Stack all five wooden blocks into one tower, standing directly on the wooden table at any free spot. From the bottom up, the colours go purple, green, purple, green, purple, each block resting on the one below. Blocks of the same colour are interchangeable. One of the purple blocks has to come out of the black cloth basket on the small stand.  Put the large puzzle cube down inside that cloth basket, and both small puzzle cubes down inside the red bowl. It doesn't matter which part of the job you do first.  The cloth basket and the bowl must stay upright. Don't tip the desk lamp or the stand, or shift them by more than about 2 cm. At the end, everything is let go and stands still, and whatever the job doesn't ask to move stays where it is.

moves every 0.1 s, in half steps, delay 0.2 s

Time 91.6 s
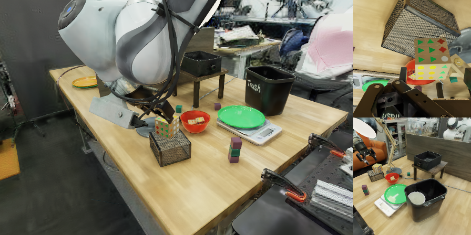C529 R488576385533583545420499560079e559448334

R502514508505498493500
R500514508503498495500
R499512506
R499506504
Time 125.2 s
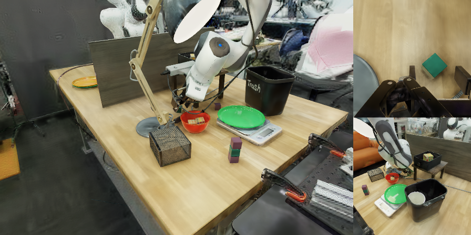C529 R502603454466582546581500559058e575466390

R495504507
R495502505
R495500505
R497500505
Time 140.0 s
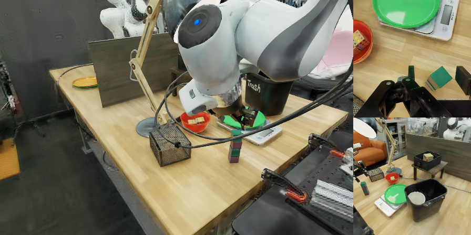C529 R540576379535578551582500443060e589430341

R531494594509474502500
R526500590505474503500
R523504585503474505500
R519510584501474506500
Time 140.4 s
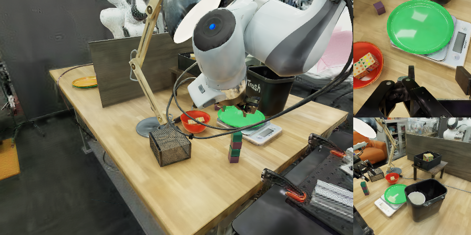C529 R544574393532573560587502451060e591429343

R514514581499474504500
R513520577497474505500
R509528576493474506500
R503534577491474504500
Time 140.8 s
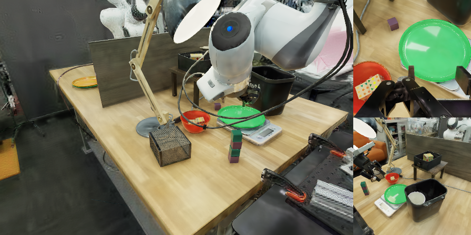C529 R547574409525571566592503461060e592429347

R499536578491476504500
R491540580489476505500
R487546579487476505500
R485548579484476503500
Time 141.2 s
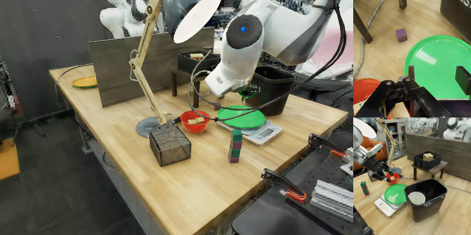C529 R549576423517571568596503472060e593431353

R482554578482476502500
R478556577480474502500
R477558573478476503500
R480548547482480502500
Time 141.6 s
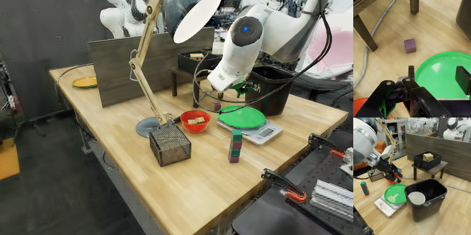C529 R549580436511574567598502481060e591434361

R480548537482482502500
R477544528482482502500
R479542523484484502500
R482538522484484503500
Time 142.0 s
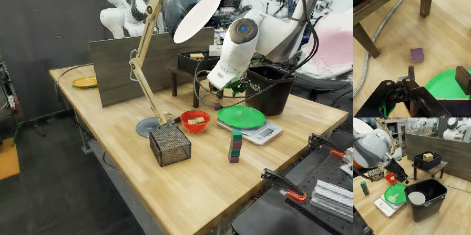C529 R547585447507578563599501488060e589439370

R485534514486488503500
R487532507486488503500
R488530501488488503500
R487528497488490503500
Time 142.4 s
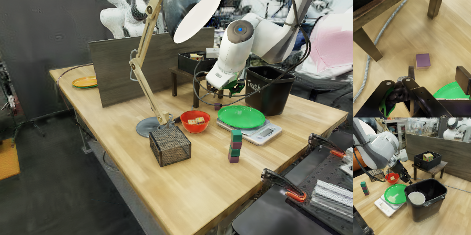C529 R546589452505580560600499493060e588443375

R489528496486490503500
R489526496486490503500
R491526496486492503500
R494522491489494505500
